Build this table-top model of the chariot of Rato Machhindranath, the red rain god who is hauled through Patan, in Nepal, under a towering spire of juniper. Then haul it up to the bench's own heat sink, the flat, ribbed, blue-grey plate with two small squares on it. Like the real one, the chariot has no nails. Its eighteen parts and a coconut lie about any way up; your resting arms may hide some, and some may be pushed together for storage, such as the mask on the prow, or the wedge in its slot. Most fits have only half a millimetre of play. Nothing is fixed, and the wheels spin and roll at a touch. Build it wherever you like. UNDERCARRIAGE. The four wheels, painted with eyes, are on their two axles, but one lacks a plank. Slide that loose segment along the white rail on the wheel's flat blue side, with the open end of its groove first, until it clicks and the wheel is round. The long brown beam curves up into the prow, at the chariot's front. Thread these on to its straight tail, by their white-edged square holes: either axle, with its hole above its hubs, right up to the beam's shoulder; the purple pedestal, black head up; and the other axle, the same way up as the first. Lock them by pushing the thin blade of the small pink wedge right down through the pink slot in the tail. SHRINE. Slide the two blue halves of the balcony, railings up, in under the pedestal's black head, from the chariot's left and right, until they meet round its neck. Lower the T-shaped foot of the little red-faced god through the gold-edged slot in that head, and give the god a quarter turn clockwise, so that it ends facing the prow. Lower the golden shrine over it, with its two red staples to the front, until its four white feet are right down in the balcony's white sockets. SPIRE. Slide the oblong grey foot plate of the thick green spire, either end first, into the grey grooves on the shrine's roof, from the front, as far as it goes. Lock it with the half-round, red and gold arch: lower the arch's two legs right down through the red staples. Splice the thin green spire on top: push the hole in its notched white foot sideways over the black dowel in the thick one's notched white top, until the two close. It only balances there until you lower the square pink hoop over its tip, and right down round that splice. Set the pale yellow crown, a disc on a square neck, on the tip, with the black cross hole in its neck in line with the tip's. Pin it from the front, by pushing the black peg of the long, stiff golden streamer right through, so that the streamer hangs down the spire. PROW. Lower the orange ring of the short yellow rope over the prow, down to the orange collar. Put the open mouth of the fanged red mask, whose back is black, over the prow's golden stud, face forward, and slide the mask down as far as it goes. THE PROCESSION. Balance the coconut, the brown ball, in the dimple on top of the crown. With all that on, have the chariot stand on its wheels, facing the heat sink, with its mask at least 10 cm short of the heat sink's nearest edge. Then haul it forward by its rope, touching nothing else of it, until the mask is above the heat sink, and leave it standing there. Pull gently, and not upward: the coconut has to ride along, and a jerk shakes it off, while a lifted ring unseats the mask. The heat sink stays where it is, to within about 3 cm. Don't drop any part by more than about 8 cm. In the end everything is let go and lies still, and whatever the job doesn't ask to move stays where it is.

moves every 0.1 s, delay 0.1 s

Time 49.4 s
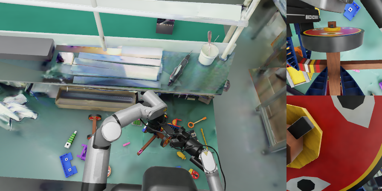C563 R538790346427521565530424557020e597762233 L526781331511597478432491427023e469699307

L500499501500500500511
hold
hold
L499501498
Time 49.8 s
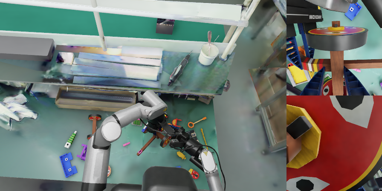C563 R537790345427521565529424558020e597762233 L526781332512597478432492427035e469699307

hold
hold
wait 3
L499494501
L499488503
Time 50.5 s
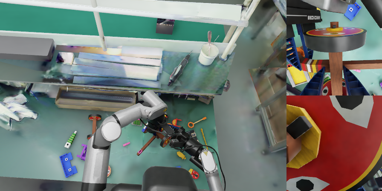C563 R538790345427521565529424558020e597762233 L526781332511597478432491427035e469698307

L493475504500503499500
L487465502499507498500
L470464497497514497500
L456469491495520496500e466477499
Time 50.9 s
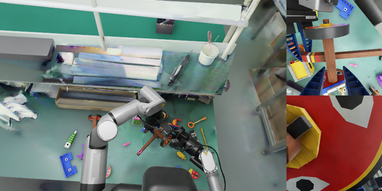C563 R538790345427521565529424558020e597762233 L521770332511596475426491433035e465694307

L442483489495522497500e457483498
L434495489495522498500
L432509488494521497500
L433517489495519497500
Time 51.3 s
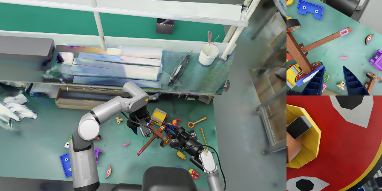C563 R538790345427521565529424558020e597762233 L497765327506594465408492461035e448689306

L434525488495517498500
L436529489495516498500
L438534489496514498500
L439536490496513499500e474510491
